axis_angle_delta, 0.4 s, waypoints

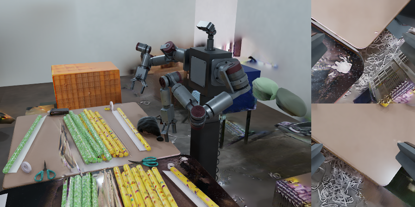R 323 -462 142, 32 2 -95, 62 -76 19, 82. L 336 286 90, -15 -3 -99, -74 -65 14, 82. Camera 936 1678 855, -32 -88 -34, -94 34 0

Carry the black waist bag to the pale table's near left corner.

right rotation: 0.51 0.59 -0.63 0.1
left position: -0.2 -10.2 -1.9; rotation: 0.00 -0.09 -1.00 29.8
